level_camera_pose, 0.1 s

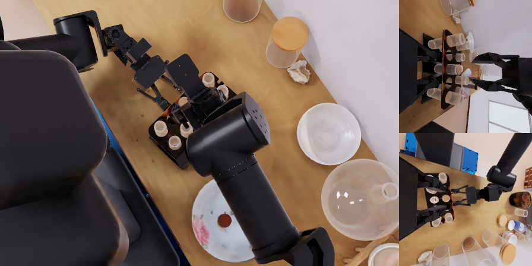R -24 1052 310, -29 88 37, 79 -1 61, 42. L -36 1153 322, 69 27 -67, -69 0 -72, 28. Camera 1203, 0 97 22, 100 0 0
R494763327471588537579499561042 L491788331569527433431500428028

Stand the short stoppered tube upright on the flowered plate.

R492770329472588537580500561042 L491788331569527433431500428000
